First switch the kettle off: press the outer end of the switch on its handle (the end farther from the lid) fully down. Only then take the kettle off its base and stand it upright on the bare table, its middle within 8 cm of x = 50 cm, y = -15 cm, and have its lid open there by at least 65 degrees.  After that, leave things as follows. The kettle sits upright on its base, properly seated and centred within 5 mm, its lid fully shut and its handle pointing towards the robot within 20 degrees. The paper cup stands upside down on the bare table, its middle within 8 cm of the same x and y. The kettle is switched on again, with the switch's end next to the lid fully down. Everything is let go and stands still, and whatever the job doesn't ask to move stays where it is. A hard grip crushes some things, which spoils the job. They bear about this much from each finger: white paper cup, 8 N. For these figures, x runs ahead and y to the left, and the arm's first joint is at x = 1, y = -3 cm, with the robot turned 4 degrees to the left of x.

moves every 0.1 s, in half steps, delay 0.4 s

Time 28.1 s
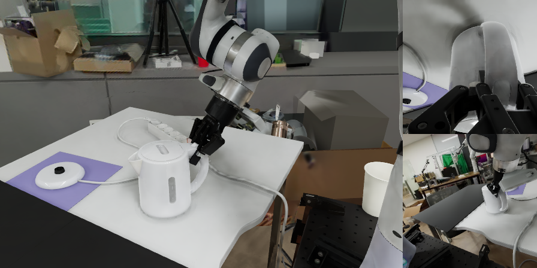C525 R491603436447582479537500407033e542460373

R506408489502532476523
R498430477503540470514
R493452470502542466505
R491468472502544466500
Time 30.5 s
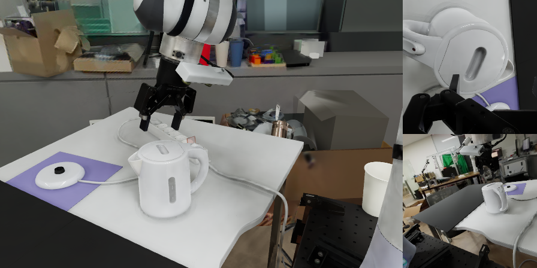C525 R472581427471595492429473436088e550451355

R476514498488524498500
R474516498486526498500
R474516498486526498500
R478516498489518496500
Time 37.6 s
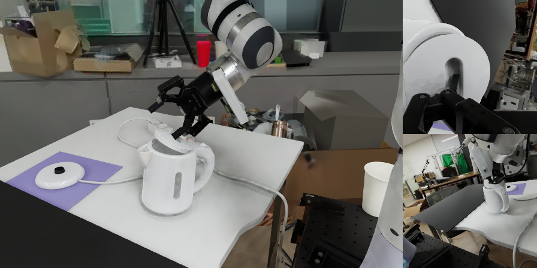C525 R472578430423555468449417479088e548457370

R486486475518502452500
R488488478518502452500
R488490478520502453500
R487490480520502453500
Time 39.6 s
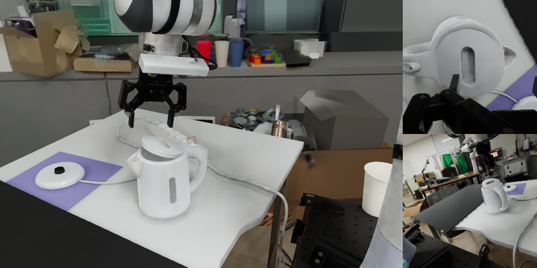C525 R469579427485599494409484462088e547453356

R503500494
R503500494
R503500494
R503500496
R503500496
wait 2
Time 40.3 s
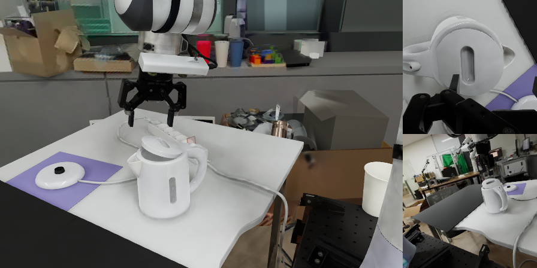C525 R469578427485599494409484462088e547452356

R504510499507498485500
R506516499513494470500
R504522499517494458500
R495526503520494455500
R492536513520494455500
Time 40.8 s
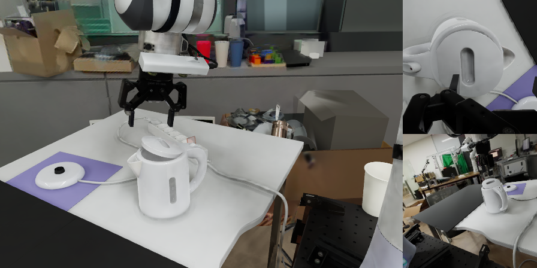C525 R469578427486599494409485461088e547452356

R490546521522494457500
R494556525516496466500
R497560528513500474500
R508538534507500483500
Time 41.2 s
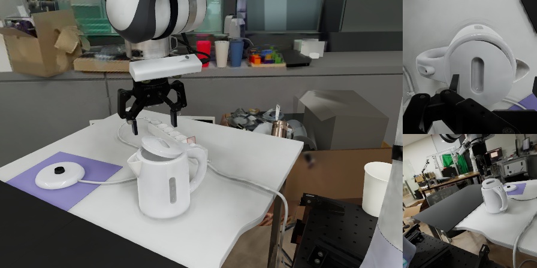C525 R472580424506600502410506457088e545453355

R516512537506500491500
R522482536500500502500
R527460533494500513500
R537450533488498524500
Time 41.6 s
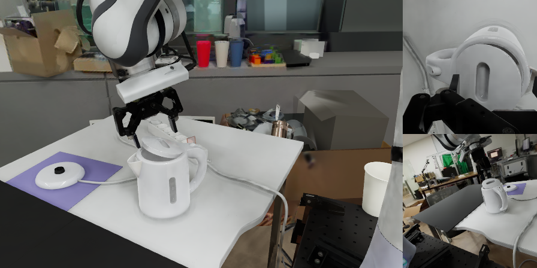C525 R474586425522597510413524456088e538456355

R550446529482498533500
R549458521482498531500
R538470513487498528500
R522484504490496521500
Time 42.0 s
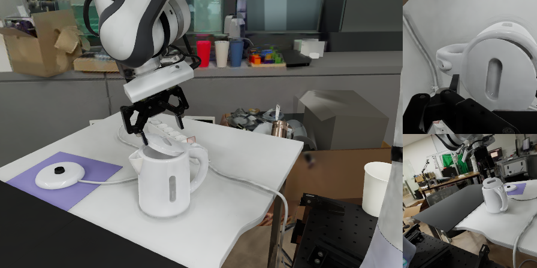C525 R477584430522597511413525458088e539456356

R508494499493496517500
R502500502495496515500
R503500507496498513500
R503500509498498514500
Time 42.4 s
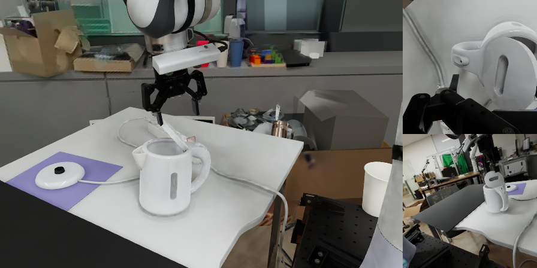C525 R486577435511599504410511457088e548452356

R502498511498498514500
R497498508498498512500
R493500507498498510500
R489500504500498510500
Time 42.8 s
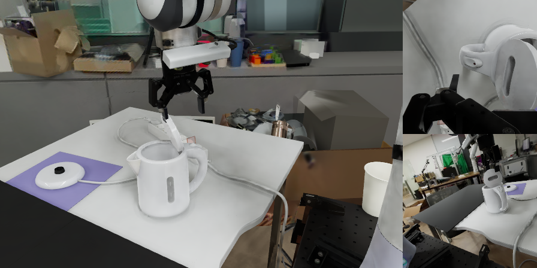C525 R489576435507600501410507456088e552451355

R487502504500498510500
R487502504500498510500
R489502504499498508500
R491502505499498506500
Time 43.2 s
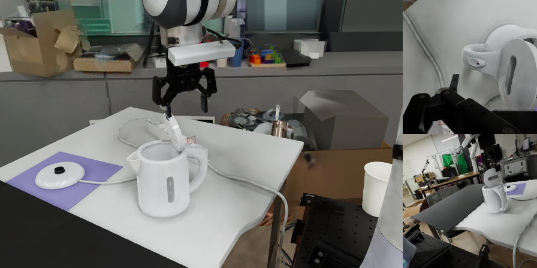C525 R490575435505600501410505457088e553451355

R493502503
R494502501
R496504499
R496502499
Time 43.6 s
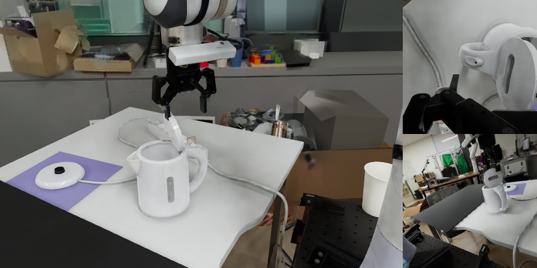C525 R489575435503600500410503456088e553450355

hold
hold
hold
hold
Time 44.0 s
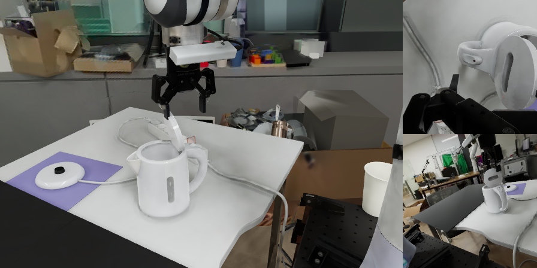C525 R489575436501600500410501456088e553450355

hold
R473502491500502500500
R445504478500504500500
R420504470500508500500
R406506467500510498500
R400512468503510496500
R402518471501510496500
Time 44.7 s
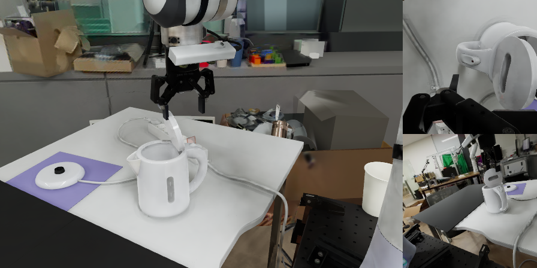C525 R487575435501600500411501455088e553451355

R407534476501508496500
R412546479501506496500
R425560485501504496500
R437566489503504496500
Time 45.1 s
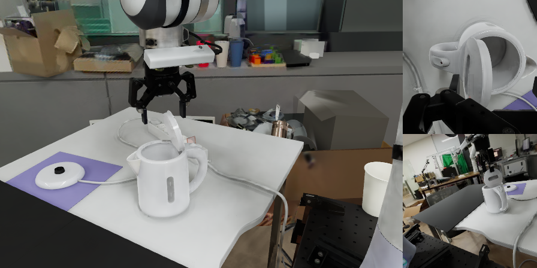C525 R475576428500600500410500457088e549452355

R450560495503504496500
R464554500503504496500
R471544503
R477536504
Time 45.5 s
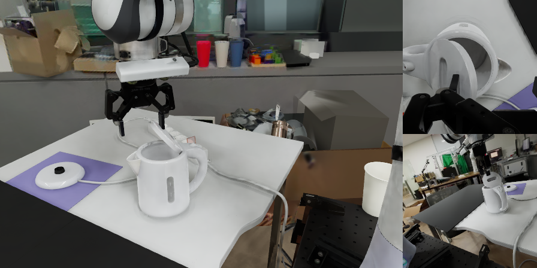C525 R464581423500600499409500458088e541455356

R479530504
R481524503
R481522503
R483522503
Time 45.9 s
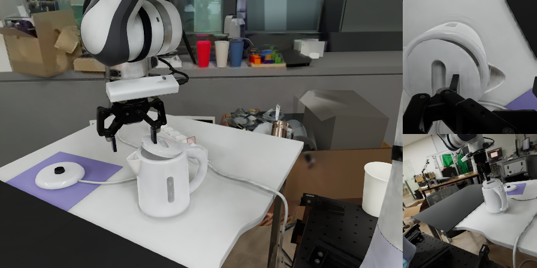C525 R460590422501600500409501458088e534458357

R485522504
R487522504
R487516504
R487510504
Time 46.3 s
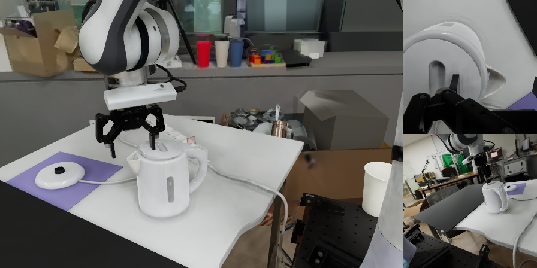C525 R459593422501600500409501459088e532460358

R489510504
R489510504
R489510502
R494510501
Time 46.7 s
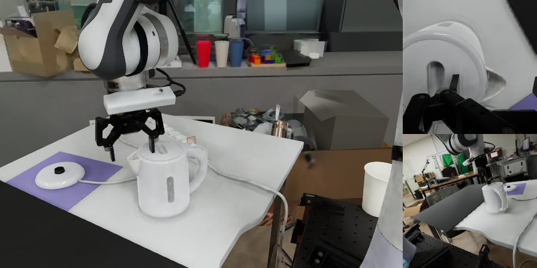C525 R458595422501600500409501459088e530461359

R498510500
R502508500
R506508501
R506508499
R506508499
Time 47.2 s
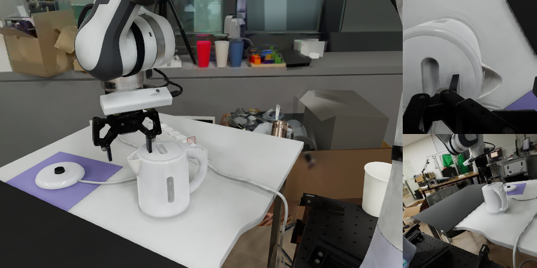C525 R457595422501600501409501459089e530461359

R506508499
R506508499
R506508499
R506508499
R523470508500496500500
R542432515502490500500
R555426522503474505500
R568422520507460509500
R575434511506450511500
R578446505508446512500
R576456505510444514500
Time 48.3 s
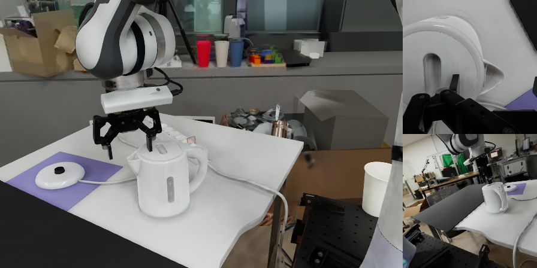C525 R457594424500600502409501458088e530461359

R571460502510444514500
R567462501509442516500
R563462499509444518500
R561460498509444518500
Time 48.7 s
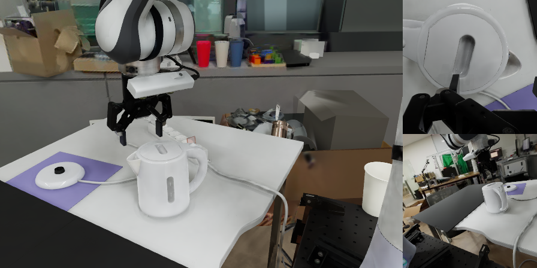C525 R464587429495600504420498440088e537457358

R559460498509444518500
R557460498509444518500
R555460497509442520500
R555464497509442520500
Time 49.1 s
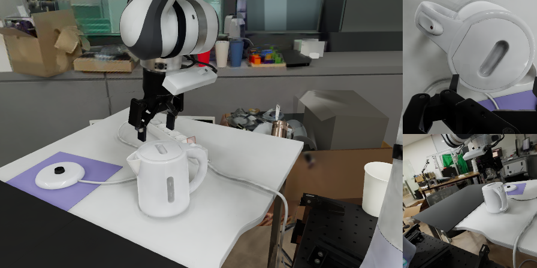C525 R472586433488599506439497421088e544454358

R553468499509444520500
R551476499508444522500
R549482498508444522500
R547490496506444523500
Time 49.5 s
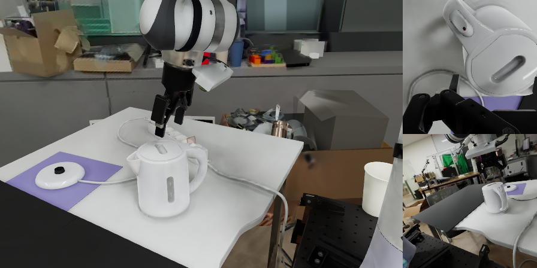C525 R479584435479598505462496407088e549452357

R544496493504444525500
R538508492499446526500
R533520496499446528500
R526532501497448530500
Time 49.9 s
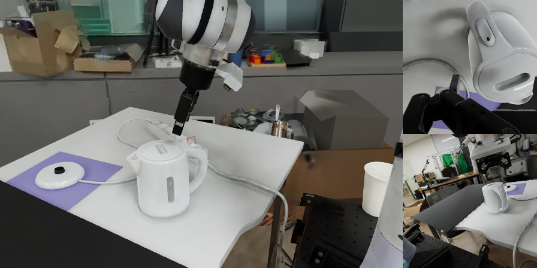C525 R485584438469595501488498401088e552451358

R519540505497448530500
R507546507498456526500
R495546507498464522500
R487542504499472518500
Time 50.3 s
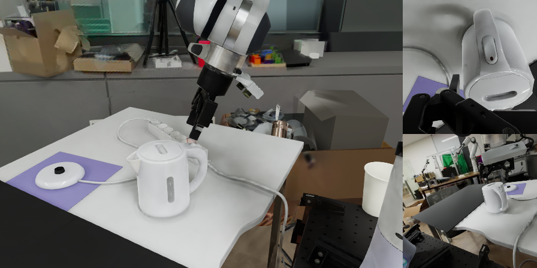C525 R491587437458591492513497401088e553452361

R484528501500478514500
R482516499500484510500
R480506499501490508500
R480500497501492508500
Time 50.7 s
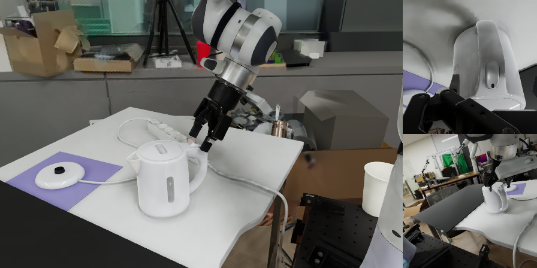C525 R494596437451585481532498405088e548456368

R483496495501494508500
R485496495501496508500
R485498495501496506500
R486498498503496507500
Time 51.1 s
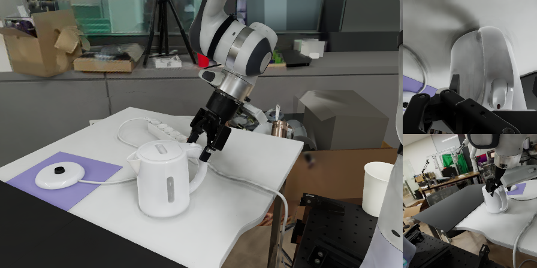C525 R492602437451584478538498407088e543460373

R488494500503496507500
R491490503503496505500
R495486503503496505500
R495484503503496505500
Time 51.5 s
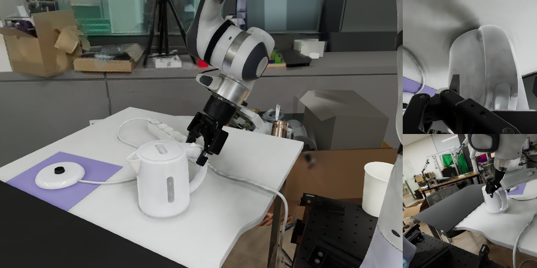C525 R491604436450584477538497408088e542461374

R497482504503496505500
R497482504503496505500
R498484502503498505500
R500484500
